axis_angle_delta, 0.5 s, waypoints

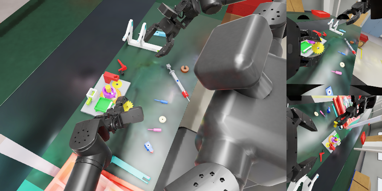R 398 -284 190, 41 58 -71, 82 -58 0, 108. L 358 -5 121, 18 -69 -70, -53 53 -66, 58. Camera 101 321 886, 25 -46 -85, -88 -47 0

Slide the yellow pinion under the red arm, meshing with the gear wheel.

right position: 0.0 0.0 0.1; rotation: -0.35 0.13 0.93 0.1; gripper: 10.8
left position: -0.7 0.5 1.8; rotation: -0.25 -0.78 -0.57 21.2; gripper: 1.7
